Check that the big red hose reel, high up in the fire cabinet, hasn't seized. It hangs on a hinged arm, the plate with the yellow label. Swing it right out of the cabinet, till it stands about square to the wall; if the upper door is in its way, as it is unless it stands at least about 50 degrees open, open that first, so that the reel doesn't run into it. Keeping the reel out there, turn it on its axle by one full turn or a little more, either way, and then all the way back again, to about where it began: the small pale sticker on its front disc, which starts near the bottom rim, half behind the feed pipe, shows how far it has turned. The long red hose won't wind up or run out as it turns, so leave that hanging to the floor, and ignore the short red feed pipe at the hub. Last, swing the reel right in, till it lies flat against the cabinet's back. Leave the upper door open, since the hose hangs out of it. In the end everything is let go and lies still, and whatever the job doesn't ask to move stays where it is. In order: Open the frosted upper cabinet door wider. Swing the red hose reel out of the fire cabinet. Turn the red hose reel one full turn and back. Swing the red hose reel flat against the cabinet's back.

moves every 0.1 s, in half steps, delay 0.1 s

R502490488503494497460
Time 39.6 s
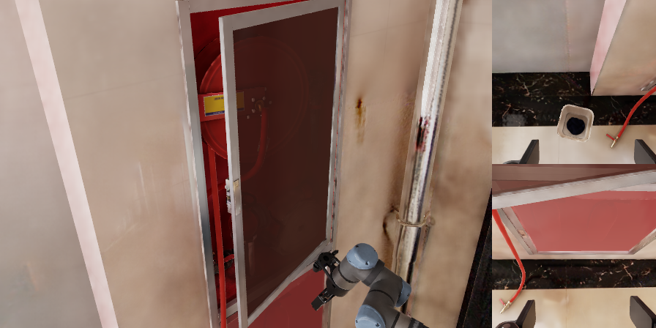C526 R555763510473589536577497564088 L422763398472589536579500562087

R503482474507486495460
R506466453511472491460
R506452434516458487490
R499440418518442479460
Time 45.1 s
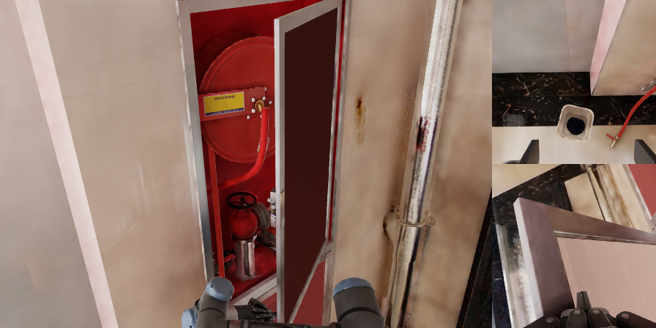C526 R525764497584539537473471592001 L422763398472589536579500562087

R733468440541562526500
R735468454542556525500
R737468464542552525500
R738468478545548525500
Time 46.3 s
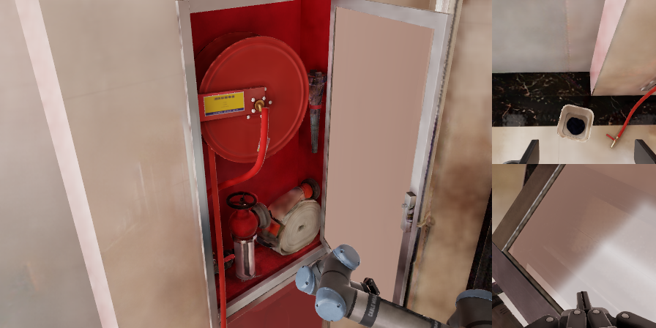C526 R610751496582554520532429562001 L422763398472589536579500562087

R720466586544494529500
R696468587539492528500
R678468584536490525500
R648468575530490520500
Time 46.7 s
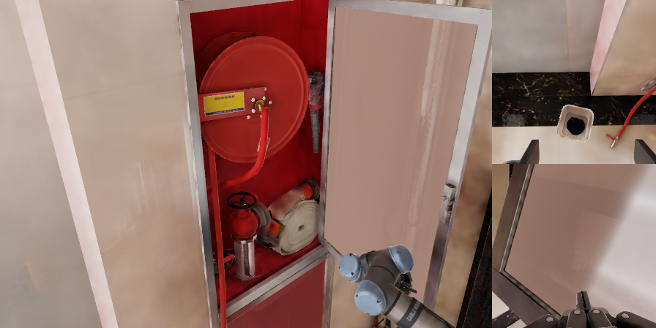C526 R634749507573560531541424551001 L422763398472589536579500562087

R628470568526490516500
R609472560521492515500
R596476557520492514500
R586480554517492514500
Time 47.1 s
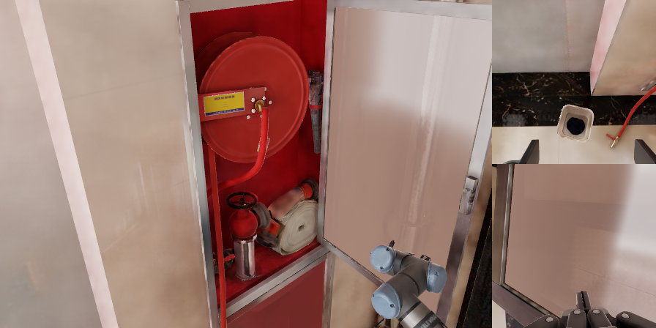C526 R647746515568562540545423545001 L422763398472589536579500562087

R577482552515492513500
R567484548514492512500
R559488545512492510500
R547490537509494508500
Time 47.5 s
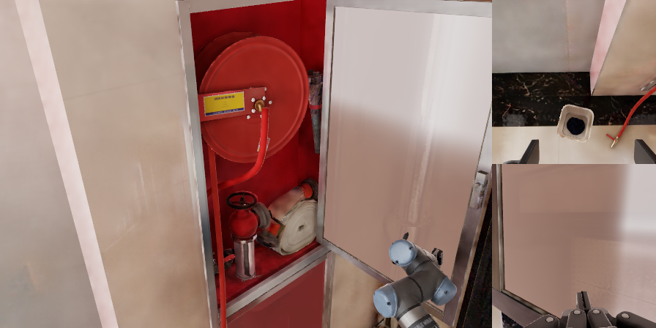C526 R656744521562563546548423542001 L422763398472589536579500562087

R538492532508494506500
R526496522506496505500
R515498513
R509500508
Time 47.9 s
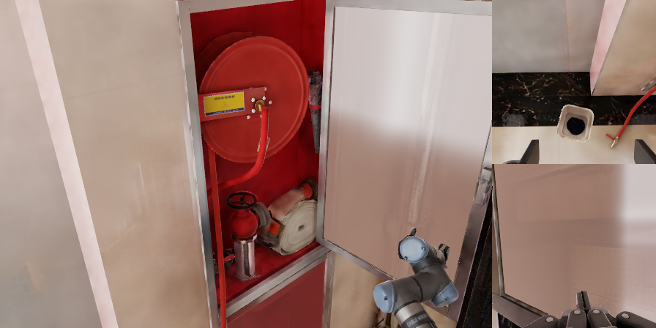C526 R662742525559563550549423540001 L422763398472589536579500562087

R505500504
R502502501
hold
hold
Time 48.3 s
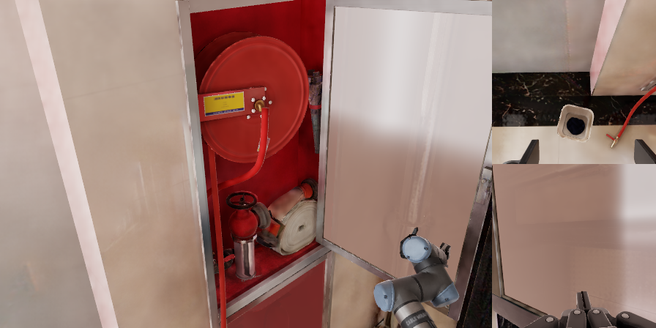C526 R662742526559563550550423540001 L422763398472589536579500562087

hold
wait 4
R486492507498494493500
R473486517497488487500
R446472533496478473500
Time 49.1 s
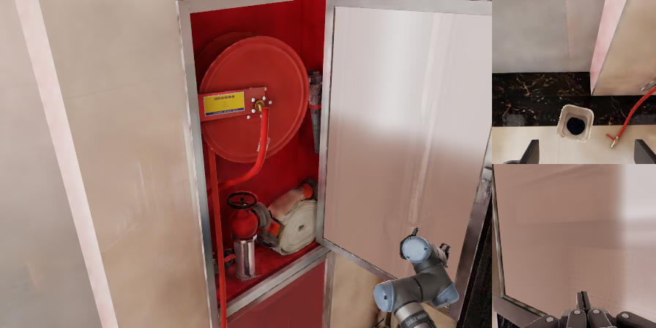C526 R662742526559563550549423540001 L422763398472589536579500562087

R425460546495468459500
R392444563495458441500
R368430577495450425500
R349416587495450410500
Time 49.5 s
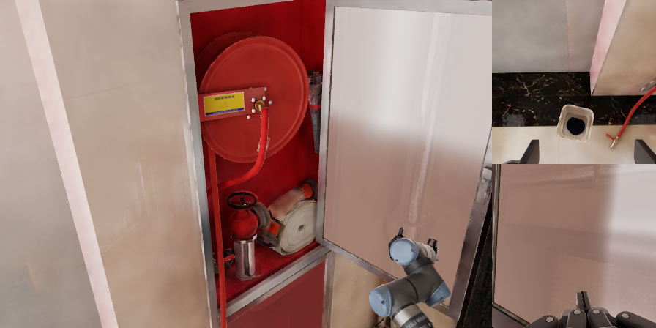C526 R652737532562553558527416548001 L422763398472589536579500562087

R336406592497450398500
R332400591497456388540
R329396589498462384540
R334396582502474379540
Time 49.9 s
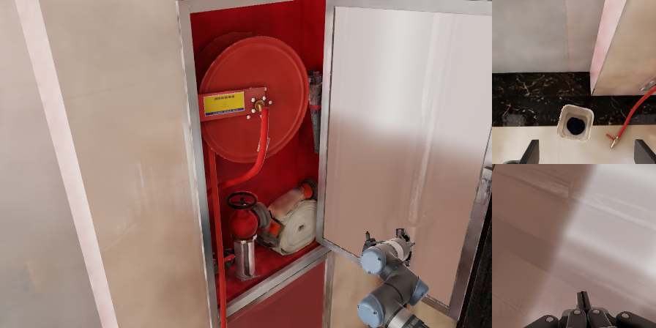C526 R633726543566526570480416550001 L422763398472589536579500562087

R338396578504482378540
R343398572508490376540
R347400567508498376531
R348406563511504376517
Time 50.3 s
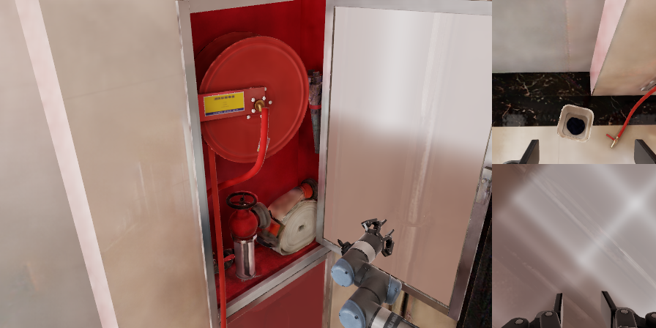C526 R614713553565490575438436546041 L422763398472589536579500562087

R348410560511510376516
R345416557513514375510
R341420555515518377500
R337420551516520378500
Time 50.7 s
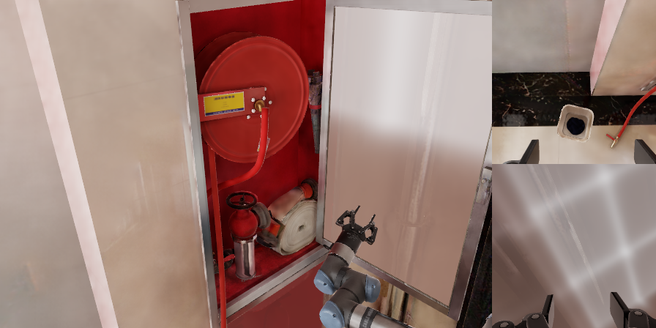C526 R596702560554454571416474547057 L422763398472589536579500562087

R334422548518522379500
R329426547521524379500
R326428545525526380500
R326434542527526381500
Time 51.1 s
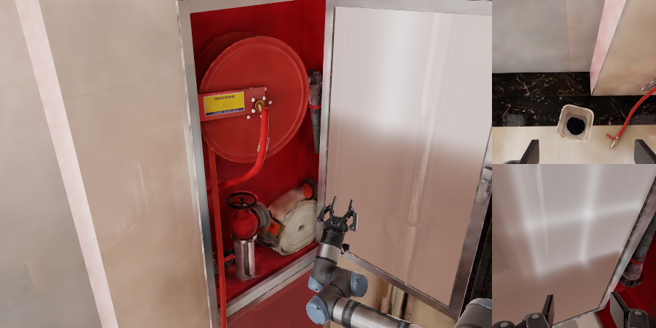C526 R579693565533430564416509553057 L422763398472589536579500562087

R323438539531528382500
R323444537535528383500
R321448535540528384500
R320440540542528391500
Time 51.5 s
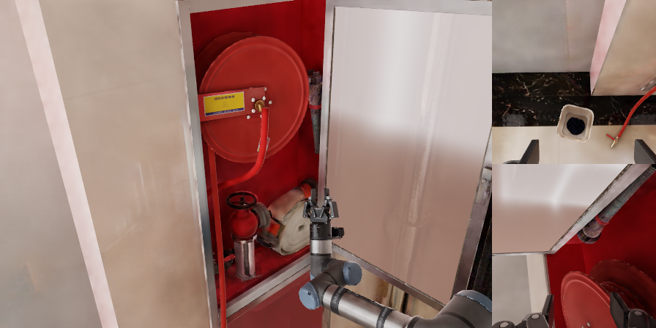C526 R555684570495414550438542566057 L422763398472589536579500562087

R321430545544526395500
R342418548535520417500
R365408549530514436500
R400414541521510460500
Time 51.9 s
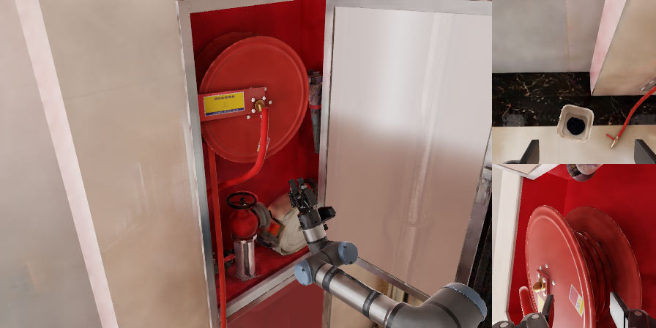C526 R537676574467414539462550578057 L422763398472589536579500562087

R428422533513506475500
R455444522507504488500
R474464515504502493500
R487480510
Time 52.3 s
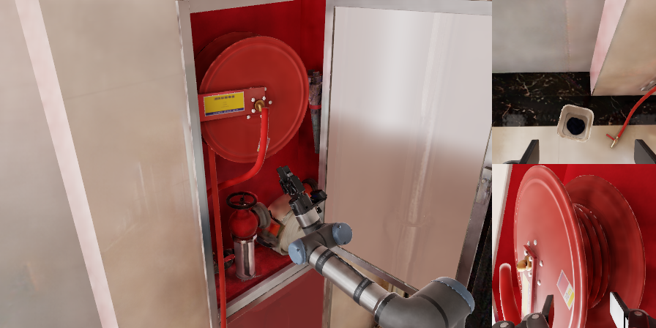C526 R526666579457417534471549582057 L422763398472589536579500562087

R492490506
R496496505
hold
hold
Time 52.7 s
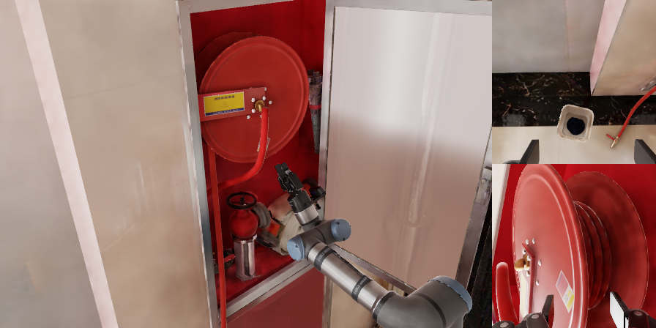C526 R525665579456417534472549582057 L422763398472589536579500562087

hold
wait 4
R496490502
R492480506
R486462514
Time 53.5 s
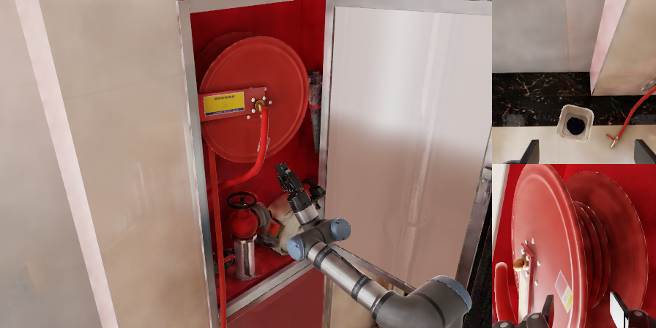C526 R525665580456417534472549583057 L422763398472589536579500562087

R478448520
R472440527
R468434528
R471440525
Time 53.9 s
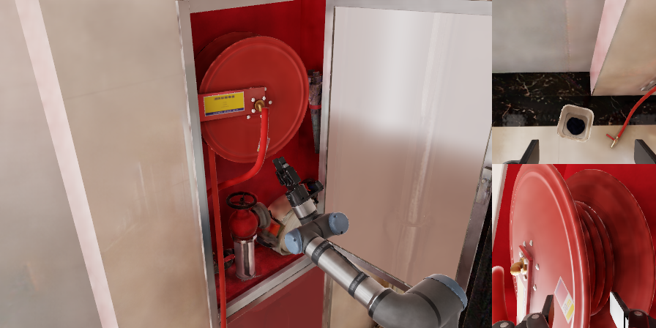C526 R523659582456417534472549583057 L422763398472589536579500562087

R474448522
R482460509500500500480
R491470498500500500480
R496480492500500500480
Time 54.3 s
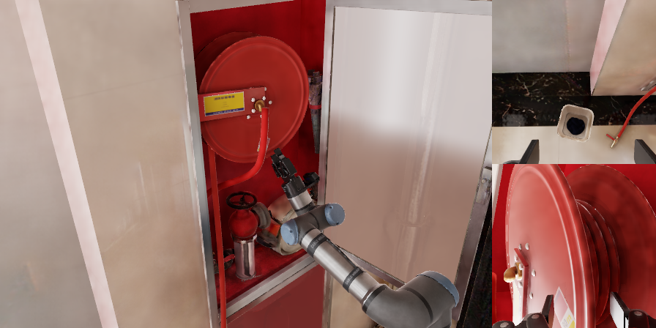C526 R520653585456417534472549583057 L422763398472589536579500562087

R500488487
R503492484502502501489
R508494478503504503500
R512498471504508501500
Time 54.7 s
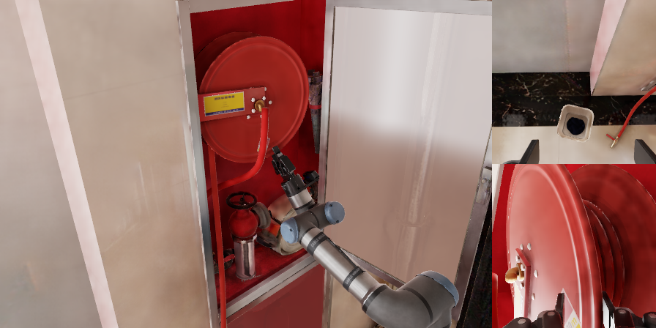C526 R520652584456417534472549583037 L422763398472589536579500562087

R515496463506512502500
R521496450509516502500
R526496438510520501500
R530496418513526500500
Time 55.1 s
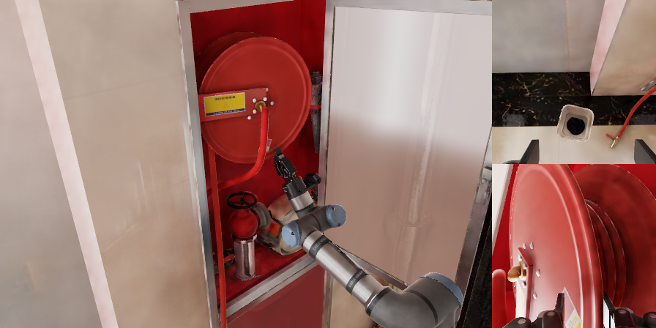C526 R522652580458416535476547585037 L422763398472589536579500562087

R534496401516530500500
R535496378518538500500
R535496359521542500500
R529496344525546498500
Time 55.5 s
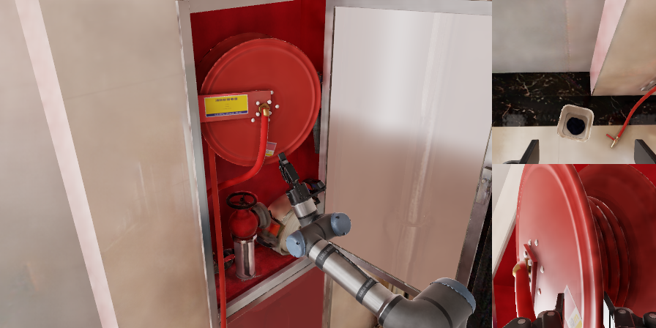C526 R526652568463414535489541591037 L422763398472589536579500562087

R524496335527548496500
R514496328525550495500
R505498326525552495500
R494498327525552492500
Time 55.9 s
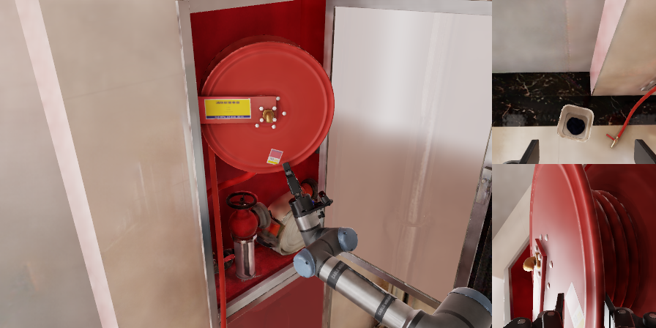C526 R528652551468411533506532594037 L422763398472589536579500562087

R484500330523552491500
R473500333523550488500
R463502336522550487500
R452502339520550485500
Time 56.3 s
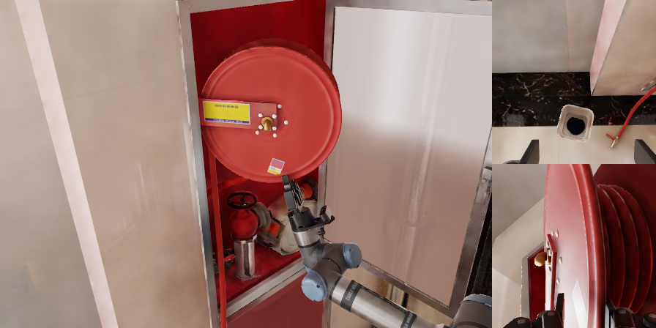C526 R526652528471409530531521593037 L422763398472589536579500562087

R442502342520550485500
R435502354517548486500
R431502364516546484500
R433502381513540485500
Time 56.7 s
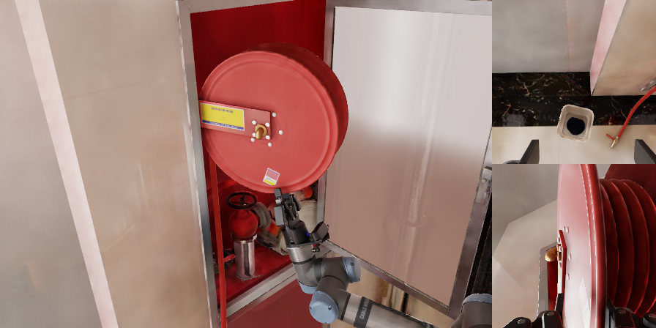C526 R519652512472409529548512587037 L422763398472589536579500562087

R436502396512536486500
R441502414510530488500
R447502427509526489500
R457500443505520491500
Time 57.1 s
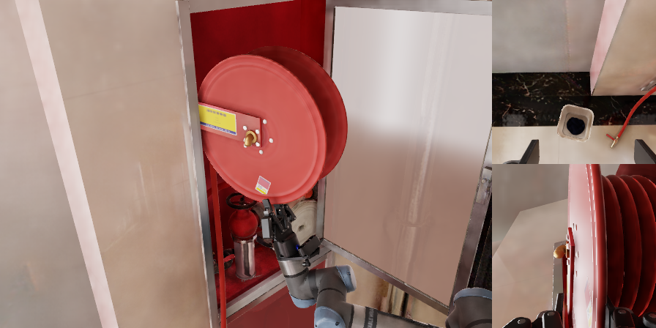C526 R511652498470409529563504577037 L422763398472589536579500562087

R465500455504516493500
R475512489506526490489
R485524518509536484489
R458530556510532488489
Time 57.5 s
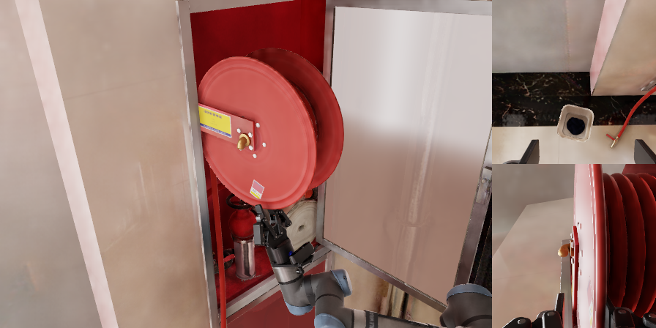C526 R507652494470409529569500572037 L422763398472589536579500562087

R428532586511524493490
R404520602510514498495
R392506610507506504500
R406498596506502505500
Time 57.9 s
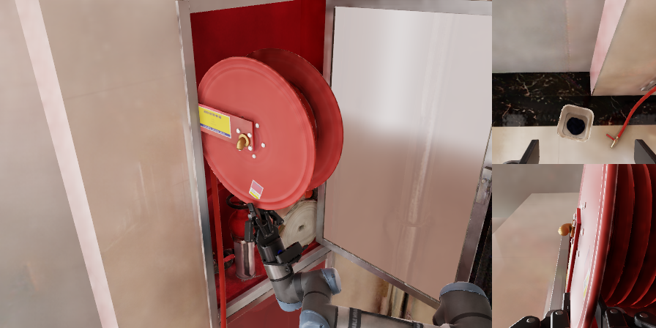C526 R498656504470409529577494564025 L422763398472589536579500562087

R422492578505500504500
R450494550503500503484
R471496528502500501483
R487498512502500501484
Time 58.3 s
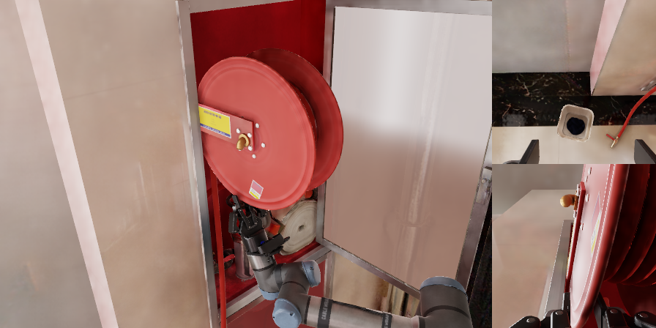C526 R489655512471408527577494563025 L422763398472589536579500562087

R495498506
R499498502502500501492
hold
hold
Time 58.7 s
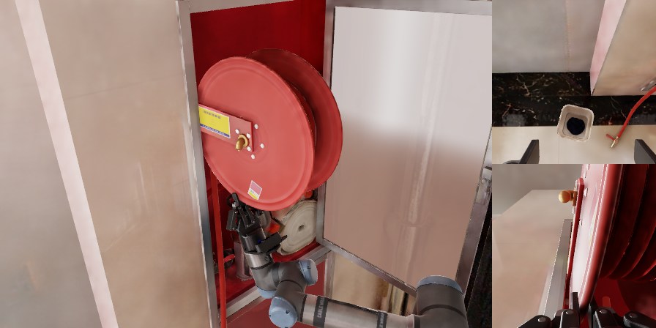C526 R488655513471408527577494563011 L422763398472589536579500562087

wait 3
R504500495
R506502490497500500500
R525508474497502500500
R540514458497502497500
R572516430495502496500
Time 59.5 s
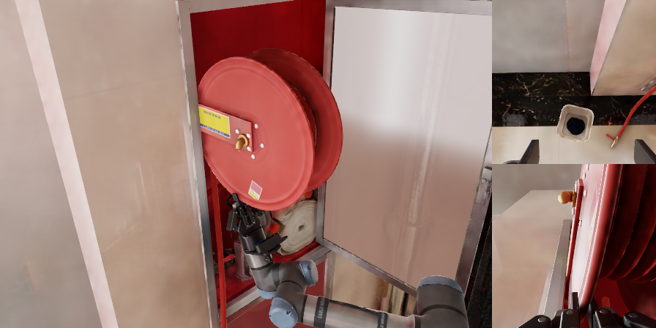C526 R490656512472408527578495563011 L422763398472589536579500562087

R597516406495502493500
R617502389494502492500
R627490380494502492500
R630468377494502492500
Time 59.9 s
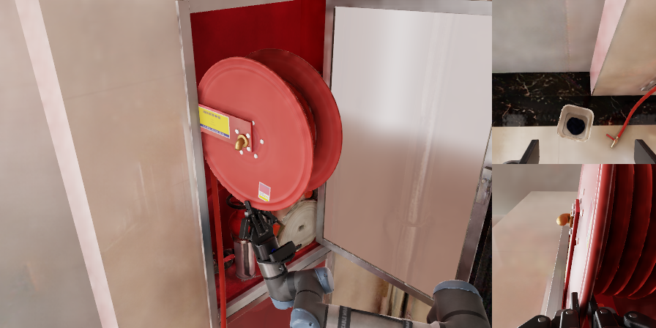C526 R501657500470410530578494562011 L422763398472589536579500562087

R631450378494500492500
R626428384494500492500
R621410390492500491500
R612390401492500491500
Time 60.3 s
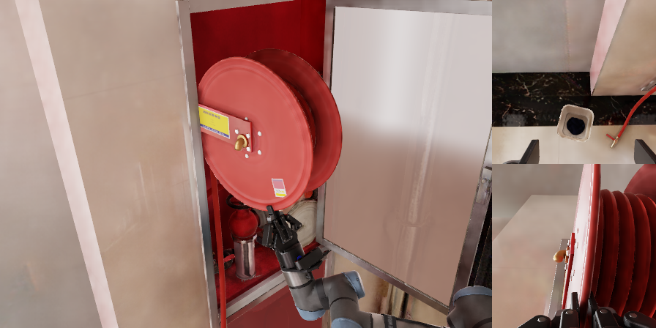C526 R516650486467412533578493562011 L422763398472589536579500562087

R604374407491500492500
R588366423492500494500
R573366436494500495500
R553386453494500495500
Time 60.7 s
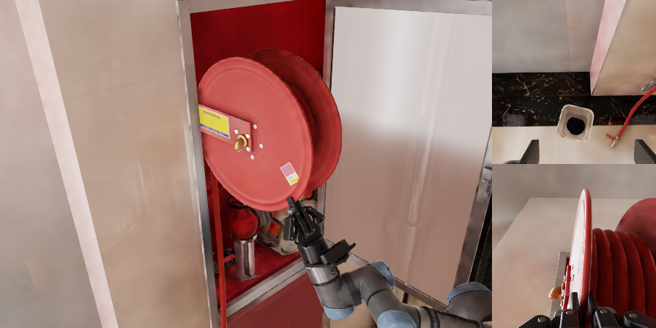C526 R527635475464414536578493562011 L422763398472589536579500562087

R537406466
R519454484498500499515
R503496497500498500515
R484558523503498503515
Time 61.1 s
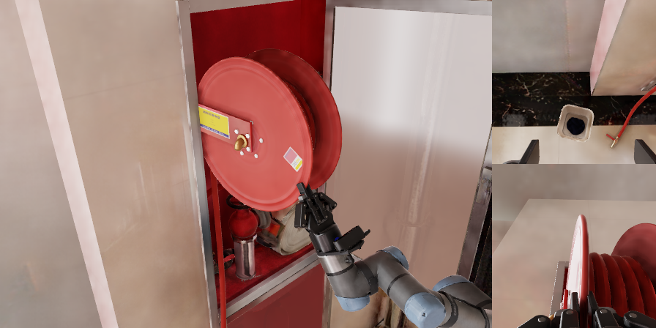C526 R531625471463415537578493562011 L422763398472589536579500562087

R467606543506498505515
R430660583508500506508
R401696618511500509500
R357690657512500510500
